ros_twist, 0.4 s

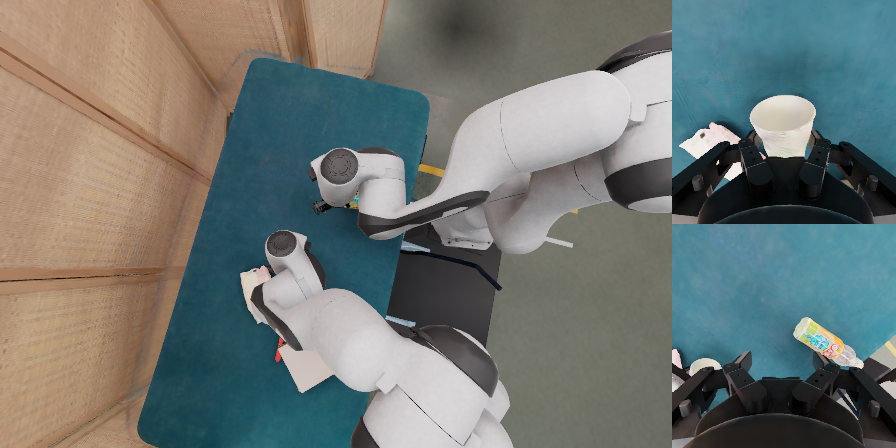R 383 -157 173, 0 0 -100, -69 -72 0, 85. L 459 96 38, -2 27 -96, -100 -5 1, 62. Camera 338 14 1021, 4 -13 -99, -95 -31 0

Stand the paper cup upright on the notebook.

right_twist: {linear: {x: 0.000, y: 0.000, z: 0.000}, angular: {x: 0.00, y: 0.00, z: 0.00}}
right_gripper: {position: 0.085}
left_twist: {linear: {x: 0.000, y: -0.001, z: 0.063}, angular: {x: 0.00, y: 0.00, z: 0.00}}
left_gripper: {position: 0.062}
